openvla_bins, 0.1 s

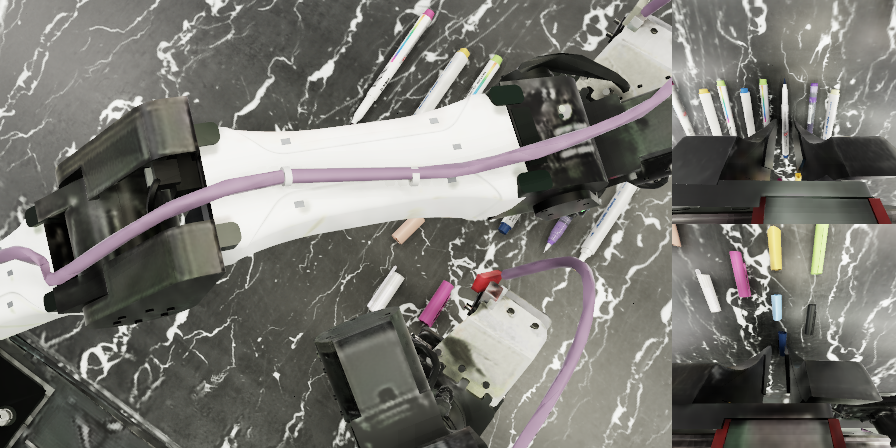R 67 160 722, 24 -11 97, 82 56 -14, 22. L 187 -56 761, 29 -25 92, 82 56 -11, 21. Camera 760, -2 -19 -98

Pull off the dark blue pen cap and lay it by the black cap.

128 127 122 128 128 128 59 127 127 117 128 127 128 59
